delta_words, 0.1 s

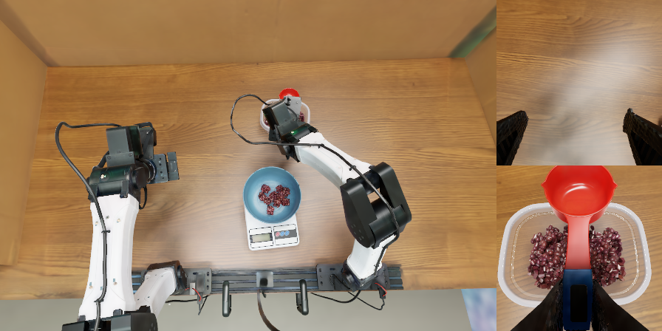R 111 813 426, 10 78 62, 99 -3 -12, 20. L -250 702 252, -5 89 45, 99 0 12, 90. Camera 903, -1 94 34, 100 1 0

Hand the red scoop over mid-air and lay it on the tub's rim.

R left 5 down 8 away 1 tipnear 1 ccw 1 tipleft 1 close 7 L right 0 open 1
